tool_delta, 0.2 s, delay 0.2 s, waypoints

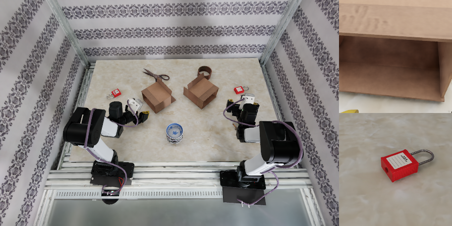R 357 831 540, 20 34 92, 98 -3 -20, 93. L -158 863 524, 66 39 65, 70 0 -71, 51. Camera 925, -2 87 50, 100 2 0

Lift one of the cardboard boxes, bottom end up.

L508535520494512506494
